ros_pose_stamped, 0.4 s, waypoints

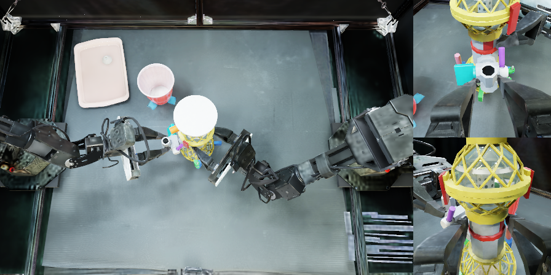R 18 -2 141, 58 81 -1, 81 -58 -1, 44. L 2 85 129, 22 -90 -36, -97 -25 3, 21. Camera -207 -15 934, 27 -1 -96, 0 -100 1
right_pose: {position: {x: 0.0176, y: -0.0021, z: 0.1406}, orientation: {x: -0.633, y: -0.320, z: -0.625, w: 0.325}}
right_gripper: {position: 0.0442}
left_pose: {position: {x: 0.0017, y: 0.0846, z: 0.1295}, orientation: {x: 0.659, y: -0.499, z: 0.437, w: 0.355}}
left_gripper: {position: 0.0206}

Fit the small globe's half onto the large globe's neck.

right_pose: {position: {x: 0.0196, y: -0.0036, z: 0.1376}, orientation: {x: -0.562, y: -0.440, z: -0.548, w: 0.436}}
right_gripper: {position: 0.0335}
left_pose: {position: {x: 0.0020, y: 0.0847, z: 0.1295}, orientation: {x: 0.659, y: -0.498, z: 0.438, w: 0.355}}
left_gripper: {position: 0.0000}
